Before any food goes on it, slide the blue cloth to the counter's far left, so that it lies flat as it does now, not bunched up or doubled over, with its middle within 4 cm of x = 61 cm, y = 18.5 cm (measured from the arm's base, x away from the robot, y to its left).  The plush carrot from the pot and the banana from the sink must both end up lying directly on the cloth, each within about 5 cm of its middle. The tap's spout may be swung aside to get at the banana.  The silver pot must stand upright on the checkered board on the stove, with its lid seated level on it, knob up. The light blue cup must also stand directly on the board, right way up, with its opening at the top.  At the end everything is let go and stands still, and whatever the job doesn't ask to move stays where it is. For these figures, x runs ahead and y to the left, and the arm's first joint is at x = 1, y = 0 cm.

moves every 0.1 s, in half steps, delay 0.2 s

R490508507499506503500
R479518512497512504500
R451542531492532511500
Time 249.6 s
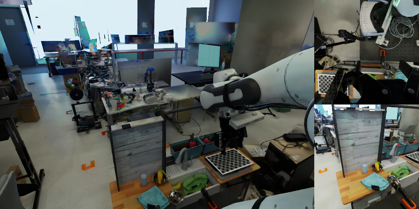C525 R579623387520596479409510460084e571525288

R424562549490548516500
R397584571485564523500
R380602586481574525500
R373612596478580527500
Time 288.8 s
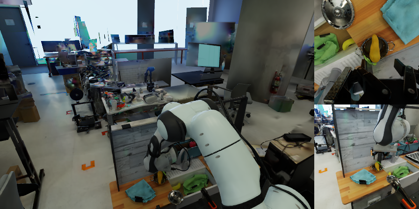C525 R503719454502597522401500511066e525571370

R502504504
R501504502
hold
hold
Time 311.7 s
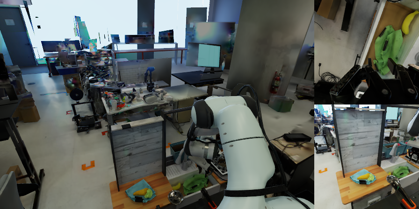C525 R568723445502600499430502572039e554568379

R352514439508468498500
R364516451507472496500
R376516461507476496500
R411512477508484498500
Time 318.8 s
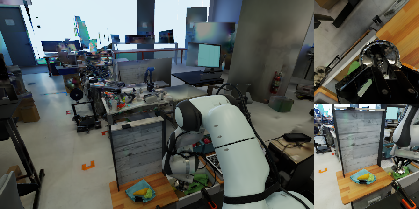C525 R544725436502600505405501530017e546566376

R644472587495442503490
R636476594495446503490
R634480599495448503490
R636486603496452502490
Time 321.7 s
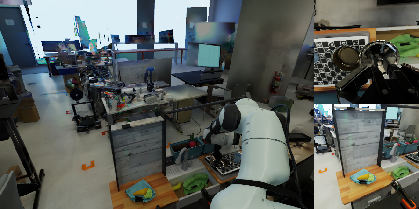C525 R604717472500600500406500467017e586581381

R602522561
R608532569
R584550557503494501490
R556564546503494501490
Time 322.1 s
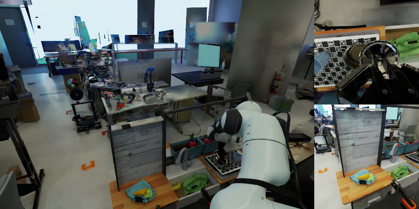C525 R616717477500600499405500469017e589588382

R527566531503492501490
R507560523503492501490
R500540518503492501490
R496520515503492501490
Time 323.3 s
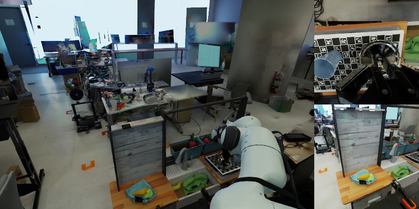C525 R623728483501600500406501466017e591606383

hold
hold
hold
hold
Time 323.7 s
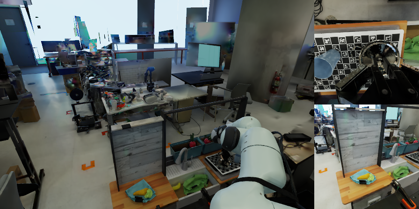C525 R623728483500600500406500466017e591606383

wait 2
R504504498
R504508498
R502508499
R502506499
R500504500500500500518
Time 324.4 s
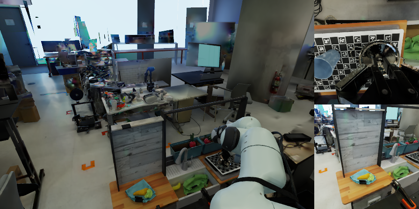C525 R623729483500600500406500466017e591607383

R500504500500500500518
R500504500500500500518
R500502500500500500510
hold
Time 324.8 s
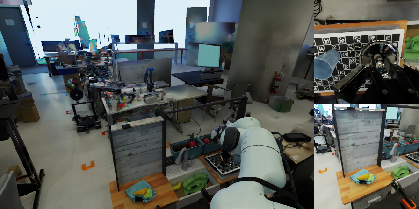C525 R623729483500600500406500467033e591607383

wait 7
R500488500
R500474500
R496446496500502500500
R491422491500506500500
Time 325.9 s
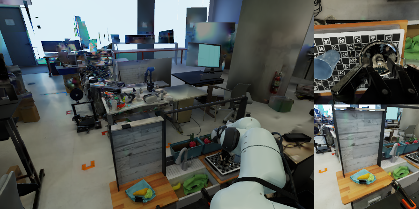C525 R623729484500600501406500467035e591606383

R463424469500520504500
R438438448500534509500
R399464418502556513500
R370484395502570517500
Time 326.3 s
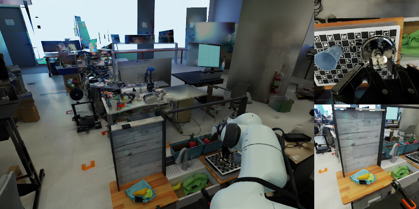C525 R619720484497600503403498475035e590597383

R348494374503582519500
R339494363503588521500
R334490363503588521500
R334488363503588521500
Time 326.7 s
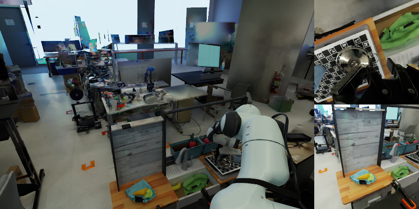C525 R602723475489599508401489508035e587585382

R332494378503586519500
R332504391504582518500
R333518411504578516500
R334530430504572516500
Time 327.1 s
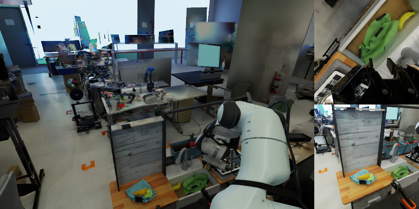C525 R577726460483597517416477549035e581576381

R338542448505568515500
R340554465505566515500
R364570482509556513500
R387582498511546513500
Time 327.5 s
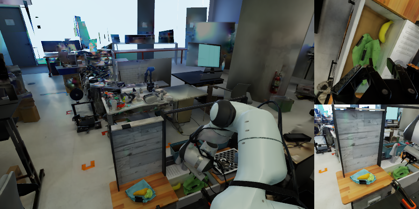C525 R550734451483595525442470576035e573582384

R424588518512532512500
R452592533514524511500
R472588543516516510500
R477584549518512509500
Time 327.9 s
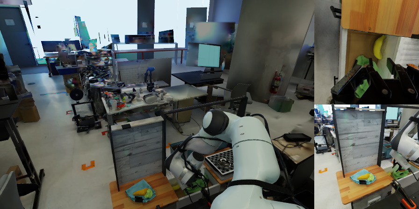C525 R538748449484594530454465582035e571597387

R478566546518510509500
R481550543516508510500
R480524537513506509500
R482504531511506508500
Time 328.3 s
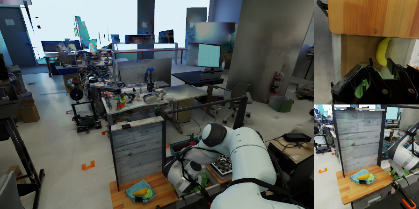C525 R537760452483592535456461581035e572610387

R484488526508506507500
R482480522507504505500
R482478518507504505500
R482480513507502505500
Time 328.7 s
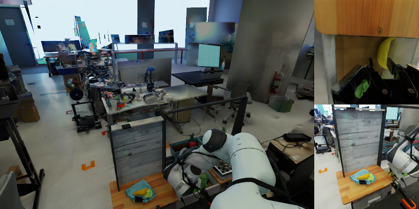C525 R537762454483591537457459581035e573615387

R487484509504502504500
R494492501
R500496496
R501498493
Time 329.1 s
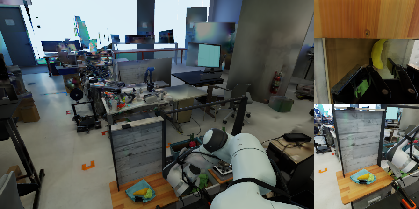C525 R535760457481590540459456580035e573615387

R499498494
R500498496
R499498498
hold
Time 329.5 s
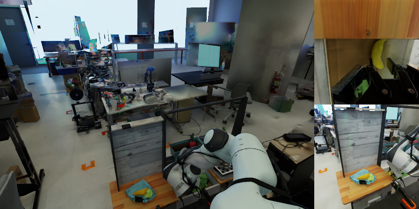C525 R535760456481590540459456580035e574615387

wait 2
R498508505498504501500
R494520510499506503500
R491532513497508504500
R488546517497508504500
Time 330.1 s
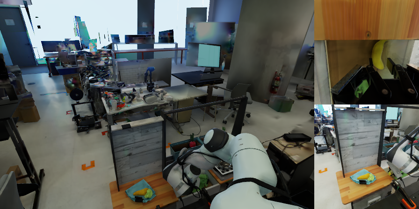C525 R535760456481590540461456581035e574616386

R488552517497506504500
R490554516
R492552515
R495550516
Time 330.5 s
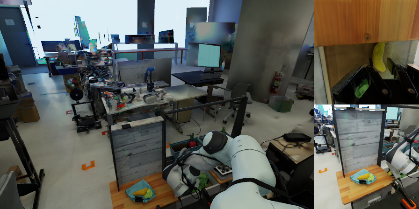C525 R534765457480590540464456582035e573620386

R495538513
R497530513
R498522510
R498518510
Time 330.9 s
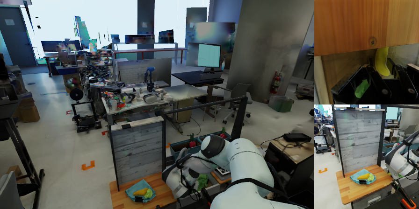C525 R533768458480590540465456582035e571623385

R499518507
R498516505
R499516503
R500514500
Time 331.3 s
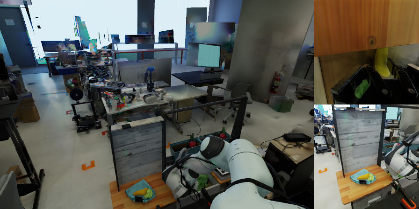C525 R533768459480590540464455582035e571624385

R501514497
R502514495
R504512494
R504512494
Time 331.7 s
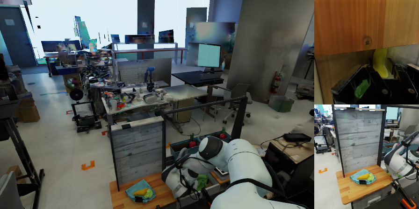C525 R533769459480589540464455582035e569624385

R504512494
R504512494
R504512494
R504512494
R504512494497502499465
R504512494497502499465
R503512492497502499468
R503510492499502498474
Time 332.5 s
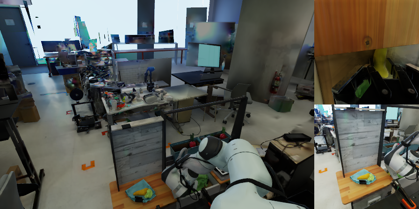C525 R533769460481590540464456582026e569624385

R503510492500500500475
R503510492500500500475
R504510494500500500475
R503510492
R503510492
R503510492
R503510492
R504510494
R504510494
R503510492
R503510492
R503510492
R503510492
R503510492
R503510492
R503510492
R503510492
R503510492
R503510492
R503510492
R504496489
R505482484
R509446473497500499490
R512410461495500498490
R513358449485500496490
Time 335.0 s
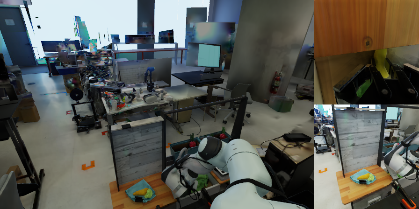C525 R533769459481590540464456582024e569622386

R510314444477498494490
R498292438471496490490
R490286431467492487490
R452318430467492487490
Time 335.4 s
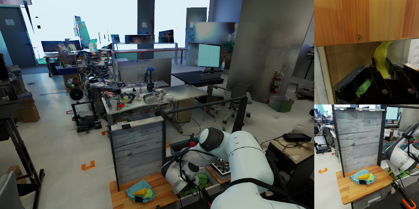C525 R534750456483593531463464586024e564604387

R421352430470496488490
R500500500500500500490
R500500500
R496490511
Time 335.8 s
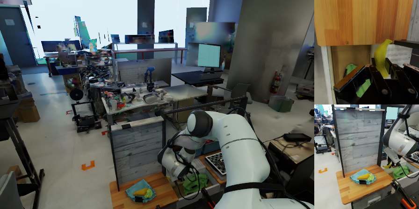C525 R529740455484595525460470587024e554588386

R495484509
R496488502
R497490495e511492499
R499492494e513492500
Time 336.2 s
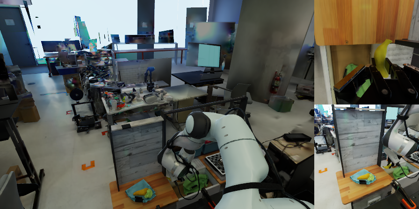C525 R529740457483595527461469587024e553589386

R500492491
R504494485
R503492487
R504488494
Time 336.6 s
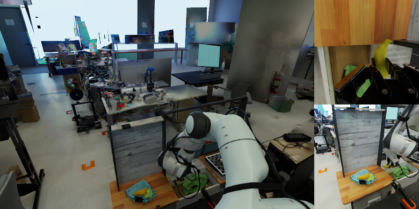C525 R528741457484595526461470587024e554588386

R504486498
R503488501
R498492501
R496496500
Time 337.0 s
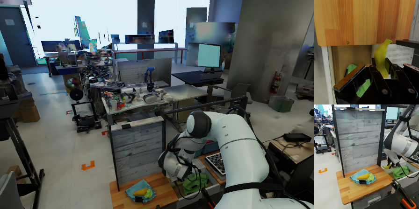C525 R529740456484595526460470587024e554588386

R496500500
R496502502
hold
hold
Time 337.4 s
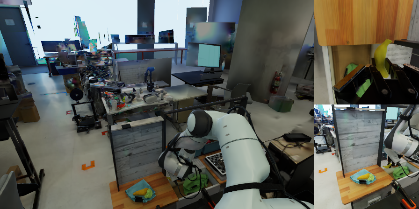C525 R528739456483595526461469587024e555587386

R501504502
R493496495e504496500
R486488485
R467470465497500499490
R451452446495500498490
R422442441489498496490
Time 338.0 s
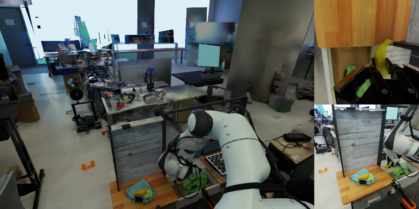C525 R526738454483595526461469587024e553584385

R398438439488498493490
R380444443482498491490
R371450450479500490490
R367458465480502492490e335466414
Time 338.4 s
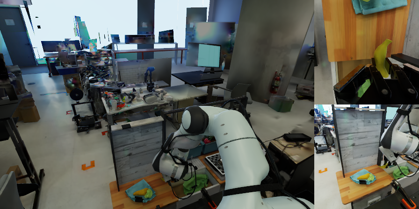C525 R513732447484596521459474587024e543578380

R365464480482502491490e351488415
R360472498484502495490
R357480508486500494490
R369508511487500495490
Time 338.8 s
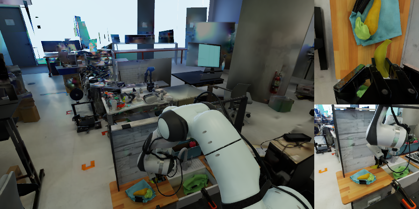C525 R490725440488599511458485590024e521574369

R379536513488498495490
R408572512493498495490
R431596510
R457596508
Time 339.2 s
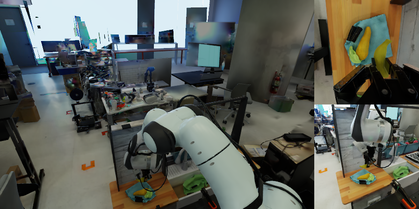C525 R475726439489599505459491591024e512578364

R472586507
R478566509
R478548511
R477530512
